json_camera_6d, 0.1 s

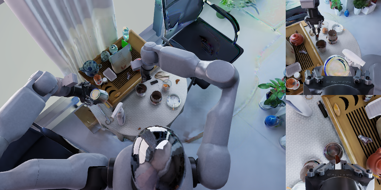R 2 -84 1269, -12 36 92, -34 -89 31, 14. L -211 4 1040, 54 15 83, 25 91 -34, 70. Camera 1311, 2 -35 -94
{"right": {"position": [0.002, -0.084, 1.269], "rotation": [-0.934, 0.276, -0.227, -0.338, -0.889, 0.308], "gripper": 0.014}, "left": {"position": [-0.211, 0.004, 1.040], "rotation": [0.802, -0.391, -0.452, 0.254, 0.907, -0.335], "gripper": 0.070}}

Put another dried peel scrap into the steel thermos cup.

{"right": {"position": [0.029, -0.065, 1.254], "rotation": [-0.915, 0.343, -0.213, -0.395, -0.868, 0.301], "gripper": 0.000}, "left": {"position": [-0.211, 0.004, 1.040], "rotation": [0.802, -0.391, -0.451, 0.254, 0.907, -0.335], "gripper": 0.050}}
